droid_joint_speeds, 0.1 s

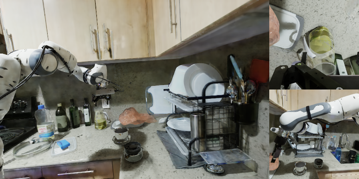R joints 14 25 12 -90 15 128 -55, 658 348 234, 13 36 -93, -94 34 0, 88. Camera 80 -650 467, 69 72 -11, 71 -70 -7

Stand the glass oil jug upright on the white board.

[0.06, 0.19, 0.08, 0.25, 0.04, 0.07, -0.02, 0.00]
